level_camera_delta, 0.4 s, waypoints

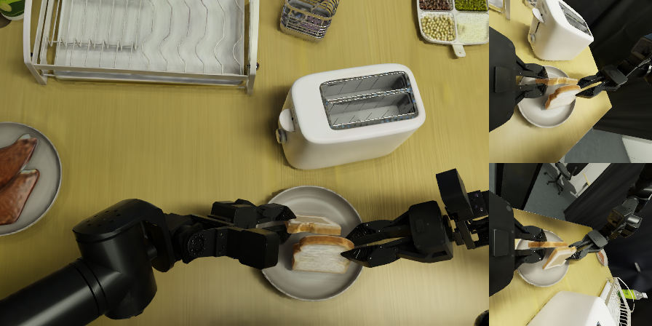R 234 830 88, -82 55 -14, 7 34 94, 12. L 141 851 135, 76 62 18, -6 34 -94, 8. Camera 927, 7 96 27, 100 -7 0

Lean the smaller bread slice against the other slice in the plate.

R498508500500500500498 L499508497500500500498
